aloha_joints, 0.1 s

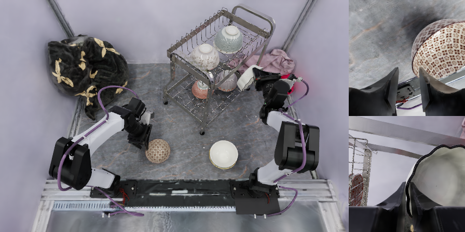R joints -11 91 44 46 -8 77, 475 -335 235, 100 -4 -1, -1 -22 -98, 6. L joints -23 80 52 -55 14 -6, 177 179 73, 0 -28 -96, -31 -91 26, 31. Camera -170 9 954, 50 3 -87, 1 -100 -3
[-0.408, 1.400, 0.903, -0.955, 0.242, -0.113, 0.35, -0.194, 1.581, 0.766, 0.799, -0.140, 1.337, 0.06]

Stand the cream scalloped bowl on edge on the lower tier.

[-0.435, 1.407, 0.862, -0.858, 0.248, -0.141, 0.36, -0.162, 1.614, 0.714, 0.950, -0.118, 1.295, 0.00]
